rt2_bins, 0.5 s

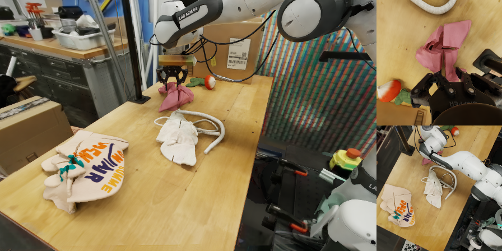R 765 -125 48, 7 -1 -100, 81 58 5, 44. Camera 271 540 406, 42 -70 -57, -85 -53 2

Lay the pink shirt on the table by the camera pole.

0 128 128 129 128 128 128 124
